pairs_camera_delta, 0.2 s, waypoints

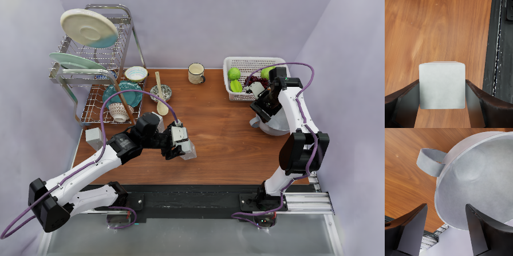R 332 -55 941, -5 25 97, 70 -68 22, 55. L -41 67 823, 83 7 55, 18 90 -39, 57. Camera 965, 1 -48 -88

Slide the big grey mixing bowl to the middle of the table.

R: position x=+4 y=+20 z=-13 rotation rx=-2.9 ry=+0.5 rz=-3.0 grip=-1 | L: rotation rx=+0.0 ry=+0.0 rz=-0.1 grip=-40
